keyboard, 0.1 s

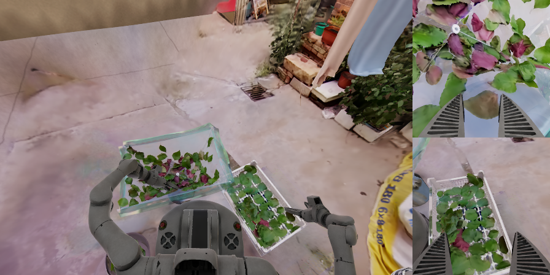R 539 1111 413, -15 82 56, 97 0 25, 119. L -218 1264 590, 55 84 4, 83 -54 -14, 69. Camera 1695, 1 77 64, 100 -1 0

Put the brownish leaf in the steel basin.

R> x1 L> a6 r9 x2
